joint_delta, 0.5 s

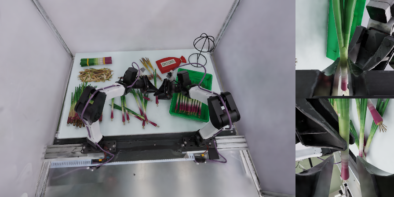R joints 18 91 46 1 -53 48, 275 -59 129, 17 89 -42, -2 -43 -90, 42. L joints -32 108 63 10 40 -62, 318 -50 128, 19 -88 -44, 2 -44 90, 13. Camera -169 13 963, 45 -1 -89, -5 -100 -1

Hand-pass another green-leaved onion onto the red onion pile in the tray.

R500500500500501500469 L500500500500500500498
